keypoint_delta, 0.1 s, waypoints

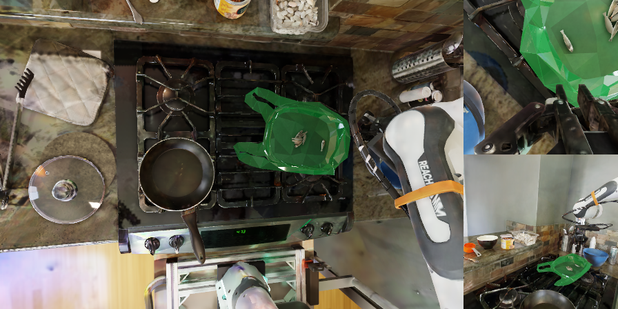R 489 597 46, -2 100 -2, -76 0 65, 20. Camera 770, 21 98 -1, 98 -21 0

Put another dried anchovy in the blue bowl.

R441504509508500502501501507
